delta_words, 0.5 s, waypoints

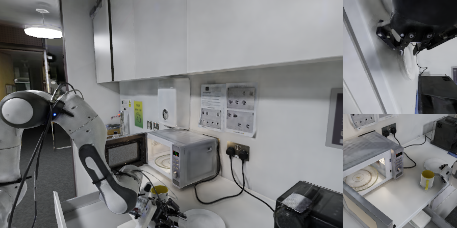R 41 532 685, 89 45 5, 45 -89 2, 38. Camera 561, 0 13 99, 100 0 0

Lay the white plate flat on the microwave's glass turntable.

R left 1 down 5 near 3 tipleft 1 close 4
